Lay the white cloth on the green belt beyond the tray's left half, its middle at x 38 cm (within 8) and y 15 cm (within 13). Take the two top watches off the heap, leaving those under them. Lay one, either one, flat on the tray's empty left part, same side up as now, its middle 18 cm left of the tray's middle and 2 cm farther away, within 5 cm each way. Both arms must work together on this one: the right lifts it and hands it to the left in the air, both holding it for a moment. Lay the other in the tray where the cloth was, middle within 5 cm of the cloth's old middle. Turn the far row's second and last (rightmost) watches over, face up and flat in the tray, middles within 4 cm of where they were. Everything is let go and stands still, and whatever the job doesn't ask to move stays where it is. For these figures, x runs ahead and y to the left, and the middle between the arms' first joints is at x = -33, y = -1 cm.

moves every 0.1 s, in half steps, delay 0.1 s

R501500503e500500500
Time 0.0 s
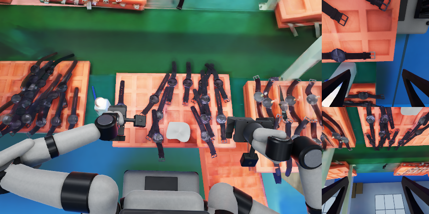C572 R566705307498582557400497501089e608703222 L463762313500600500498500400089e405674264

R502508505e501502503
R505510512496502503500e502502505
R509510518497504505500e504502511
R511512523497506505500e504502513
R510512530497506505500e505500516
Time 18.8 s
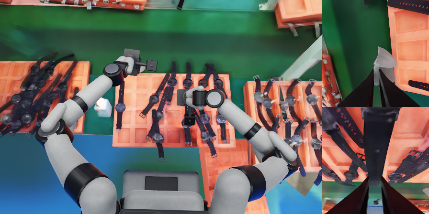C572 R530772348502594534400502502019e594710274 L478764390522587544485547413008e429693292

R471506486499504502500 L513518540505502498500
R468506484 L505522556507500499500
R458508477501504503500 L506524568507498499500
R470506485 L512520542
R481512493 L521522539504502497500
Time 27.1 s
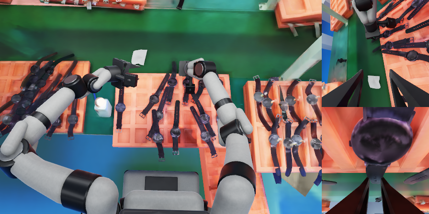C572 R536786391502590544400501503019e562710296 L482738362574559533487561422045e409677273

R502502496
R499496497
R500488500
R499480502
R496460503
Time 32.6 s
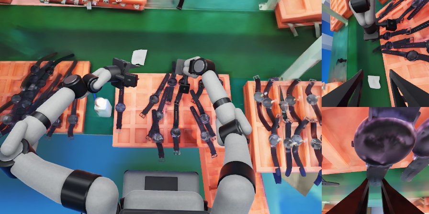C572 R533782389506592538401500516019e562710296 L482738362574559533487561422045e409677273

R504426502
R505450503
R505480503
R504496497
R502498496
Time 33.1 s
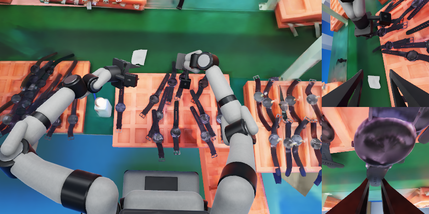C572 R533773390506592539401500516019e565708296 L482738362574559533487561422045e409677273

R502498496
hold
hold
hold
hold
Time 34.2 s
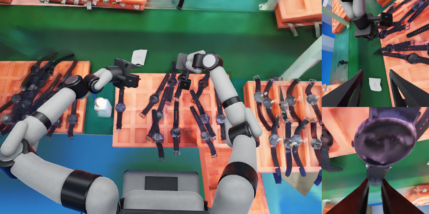C572 R531770386493593535403485519019e570710293 L486736361577555533487563423045e409678273

R504490478492514534500 L527498478500506491500
R500488478494514535500 L526500479500506491500
R500486478493514537500 L528496480500508491500
R501488476491514536500 L529496479501508489500
R502488479492514534500 L530496477503506490500
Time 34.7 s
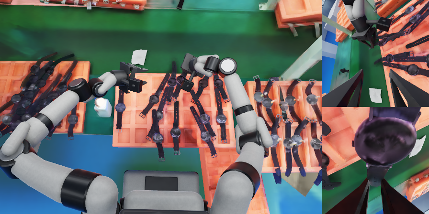C572 R530765380467589531415457531019e578715286 L491734356582549529488565425045e409679273

R500488478492514534500 L531496478503506490500
R499488479493514537500 L531496478502508492500
R499488479493514537500 L529498479502508492500
R497486479493514537500 L534496477502508492500
R497484479493514537500 L534498477500508491500
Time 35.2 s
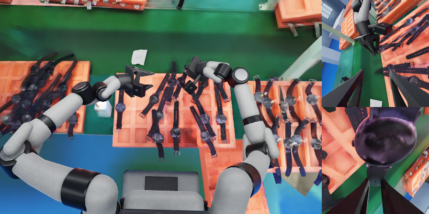C572 R528761374444577530435436542019e584720279 L498732352587541526491567426045e409681273

R499484479493514537500 L534498477501508489500
R499486479491514536500 L534496477503508490500
R499486479491514536500 L534496477502508492500
R498484481493514537500 L532496476502508492500
R499486479493514537500 L532498476503508490500
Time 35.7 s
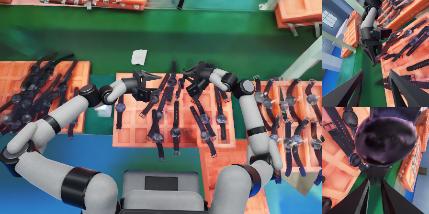C572 R526755369425558532463423552019e588726270 L505730347592533522492569428045e410684275

R497486479493514537500 L532498476503508490500
R499486479491514536500 L532498476500508491500
R498486481491514536500 L534496477500508491500
R500484482493516537500 L534496477503508490500
R501490485495512529500 L535496475503508490500
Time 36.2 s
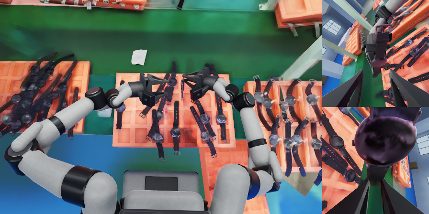C572 R525750363414534538494420559019e589731262 L512729343595525517494571430045e411687276

R501496489495508520500 L534496477502508492500
R504496497497506510500 L538498481501506494500
R504496504500504504500 L538500486
R506498505 L535502488
R506498505 L525502495
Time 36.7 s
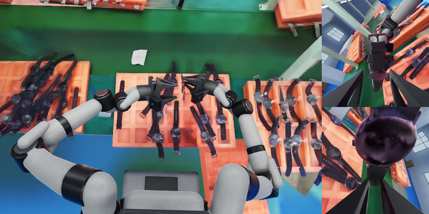C572 R524750361412527539502421561019e589733258 L520727339597520514495571430045e413690278

R505498507 L520502496
R505498507 L518504496
R503498504 L518504496
L517504497
L517502497
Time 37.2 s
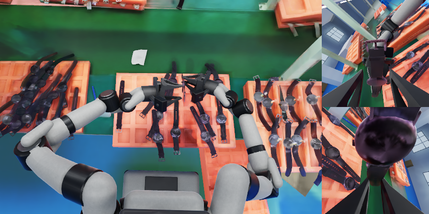C572 R524749361412527540503421561019e589733258 L523727338597520514495571430045e414691279

L516502495
L513502496
L508504497502502501494
L505504498502502501494
L503502499502500501488
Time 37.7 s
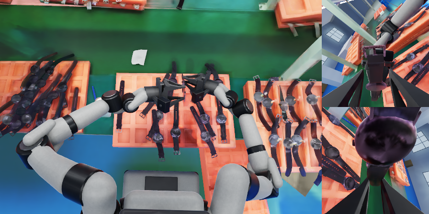C572 R525749361412527540503421561019e589733258 L525727338597520513495571430039e415692280

L502502501501500503488
L502502501499500502488
L503504499499500502488
L503504499500500500488
L501502498500500500489
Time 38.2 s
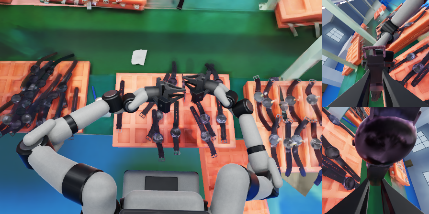C572 R525749361412527540503421561019e589733258 L525728338597520514495572430019e415692280

L501500498500502500490
L501500498500502500494
L503500499500500500494
L503500499500500500494
L501500498500500500504
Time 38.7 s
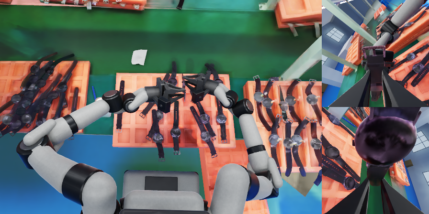C572 R525749362412527540503421561019e589733258 L525728338597520514495572430018e415692280

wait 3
R500500500500500500522
R500500500500500500522
R500500500500500500516
L498498504
L498498504
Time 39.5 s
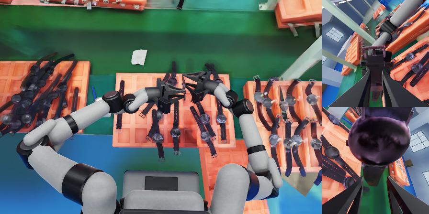C572 R525749362412527540503421561039e590733258 L526728337597520513495571430018e415692280

L498498504
hold
R507500499
R514498498
R534500495
R547506490500498496500
R549510482499494488500 L501506503504504506500
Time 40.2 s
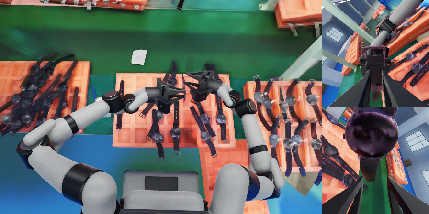C572 R531748362413526541505420560039e592731258 L526728337597520513495571430018e415692281

R541512476499490484500 L502514505505506512500
R537510471503486477500 L507524508512510521500
R536510469504484473500 L508532515517512529500
R533506470506482470500 L509532518520516532500
R533508470504482469500 L510530516521516530500
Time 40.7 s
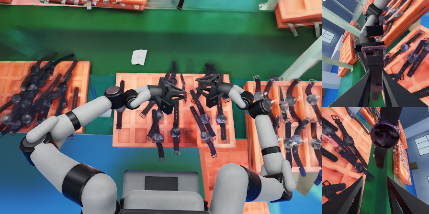C572 R540750355414540533486420559039e598725256 L527736339592538507474575439018e418691283

R531510469504482469500 L509528518521514530500
R532508467504482469500 L509530518518514531500
R532508467504480469500 L509532518518516531500
R534510468505480467500 L510532516520516532500
R533510470507482468500 L511532514520516532500
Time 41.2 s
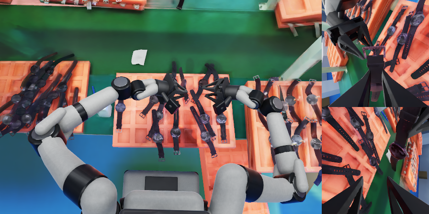C572 R547752348422559522459425552039e603717255 L527744344579561505447573457018e424689289

R534510468504482469500 L513532515518516531500
R534510468504482469500 L511538514518514531500
R534510468504482469500 L509538513517516533500
R532512467504480469500 L509534513517516533500
R533516470504480469500 L510532516520516532500
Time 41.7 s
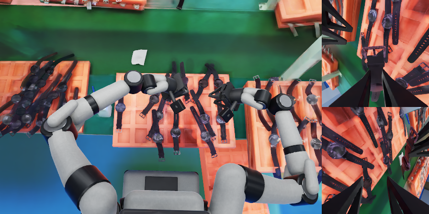C572 R555754341435575515436436542039e607709254 L529754349560580508424560476018e433688294

R528520471504482469500 L510534512518516531500
R525522472504482469500 L510536512517516533500
R521526470504482469500 L509534513517516533500
R523528471504482469500 L512534513518516531500
R522530469503480468500 L509534513520516532500
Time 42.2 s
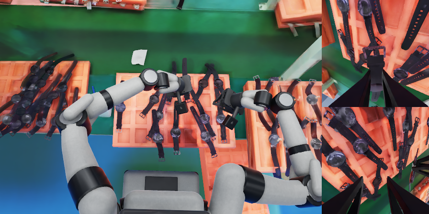C572 R560758335453588511417452528039e609705253 L530763353537591516408538494018e443687299

R524532470502482470500 L510536512519516534500
R522530469504482470500 L509534513517516533500
R522530469502482470500 L511532514518516531500
R524530470503482468500 L510534512516516530500
R523528471504482469500 L509538509514514530500
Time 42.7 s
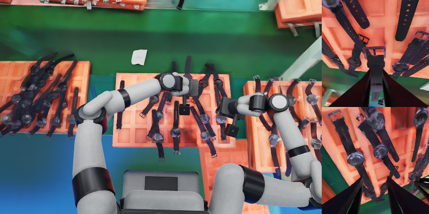C572 R565764329475596509405473515039e610704251 L531772358513595529401511510018e455688301

R521530468503482472500 L507540504509510518500
R522526473501486476500 L506538496503506508500
R520520479502488479500 L501538494
R513512487500492487500 L500524496
R512510490499494488500 L504518496
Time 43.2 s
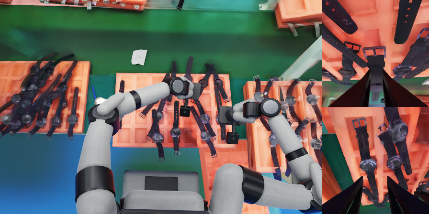C572 R567768324489599510401489504039e610703249 L531779359505594533401501513018e462691302

R513510491500494487500 L505518494
R513510491502492487500 L503520495
R508510488501492489500 L503518495
R508512488500494491500 L502516496
R508510488500496491500 L504514496
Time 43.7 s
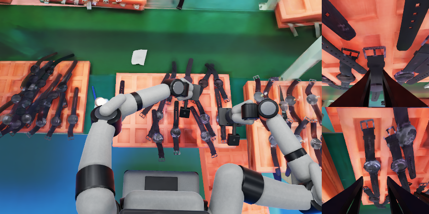C572 R569770323495599511400495500039e611703249 L532783360506594533401501514018e463693302

R510510489498496490500 L503514495
R512510490499494488500 L503514495
R511506496502496492500e499510497 L502510496
R504504496e499510497 L502508496
R503506495 L502504496
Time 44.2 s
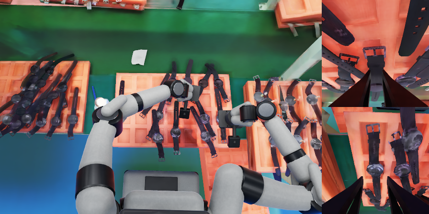C572 R571771322500599511400500499039e611703248 L532785359505594533401501514018e464694302

R500504496 L503502495
R502502496 L503502495
R502502496 L502504496
hold
hold
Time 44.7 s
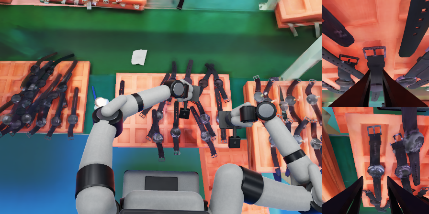C572 R571771321500599510400500498039e611704248 L532785359506594532401501514018e464694302

hold
hold
hold
R500512500 L500500500502500501515
R501524498 L500500500502500501515
R500546496 L500500500500500500511
